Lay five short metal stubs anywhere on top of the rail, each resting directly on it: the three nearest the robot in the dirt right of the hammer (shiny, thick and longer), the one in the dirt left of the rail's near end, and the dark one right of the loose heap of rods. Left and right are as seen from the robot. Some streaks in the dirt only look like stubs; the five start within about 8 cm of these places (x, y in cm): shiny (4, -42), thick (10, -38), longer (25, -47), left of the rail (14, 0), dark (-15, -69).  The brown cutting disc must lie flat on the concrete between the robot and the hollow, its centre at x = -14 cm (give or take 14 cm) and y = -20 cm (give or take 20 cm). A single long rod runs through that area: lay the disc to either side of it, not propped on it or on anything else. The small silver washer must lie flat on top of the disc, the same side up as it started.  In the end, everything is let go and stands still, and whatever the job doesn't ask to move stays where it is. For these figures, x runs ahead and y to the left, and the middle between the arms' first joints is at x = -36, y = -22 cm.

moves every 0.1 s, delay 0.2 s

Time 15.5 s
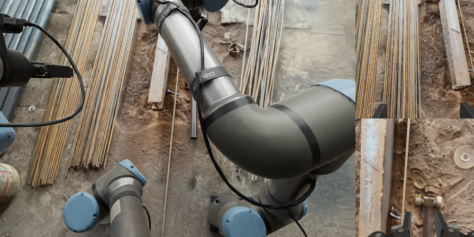C573 R506658380500600500600500502032 L415615315506588548600498492087

R501502499
R502511496500502500500
R505524490500504500500
R509536482500507500500
R512546474500508500500
R516553467500510500500
R519559459500511500500
R522561452500512500500
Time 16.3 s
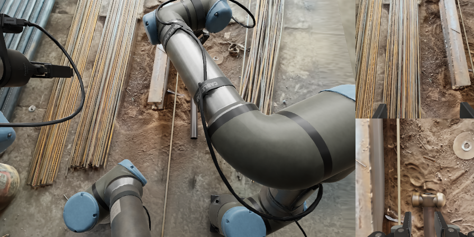C573 R509672373500600500600500493032 L415615315506588548600498492087

R525561445500512500500
R527559440500511500500
R528554438500511500500
R527548438500510500500
R526541443500510500500
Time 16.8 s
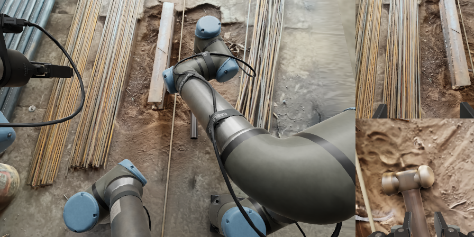C573 R520700350500600500597500476032 L415615315506588548600498492087

R523533450500508500500
R518524461500506500500
R511514475500504500500
R505506488
R501501497
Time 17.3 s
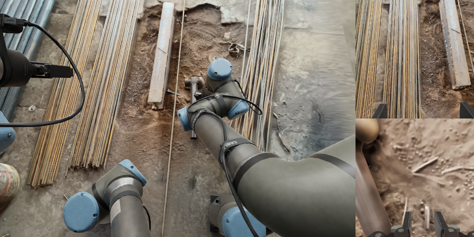C573 R530716328500600500593500463032 L415615315506588548600498492087

hold
hold
hold
R500501500499500500488
R499501500499500499488
R499502500498499499489
